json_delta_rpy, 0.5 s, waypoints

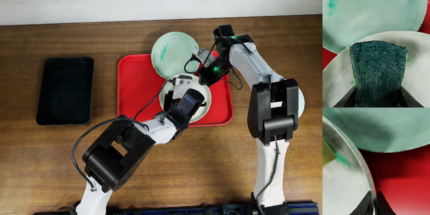R 455 -127 35, 2 35 -94, 61 -75 -26, 5. L 418 -40 37, 81 -7 -59, -12 -99 -5, 35. Camera 24 33 901, 36 -1 -93, -4 -100 -1

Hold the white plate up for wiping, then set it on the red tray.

{"right": {"position": {"x": -2.0, "y": -3.0, "z": -6.0}, "rotation": {"roll": -0.8, "pitch": 0.4, "yaw": 0.2}, "grip": 0.00}, "left": {"position": {"x": -14.9, "y": 20.5, "z": -5.5}, "rotation": {"roll": 2.5, "pitch": 2.4, "yaw": -0.4}, "grip": 0.31}}
